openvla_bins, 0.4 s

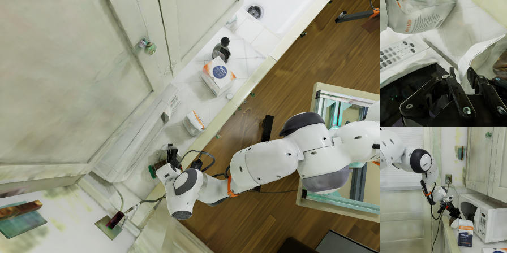R -90 100 1099, -18 -59 79, -21 80 56, 24. Camera 1201, 1 -15 -99

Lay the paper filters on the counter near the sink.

128 128 128 127 128 128 1
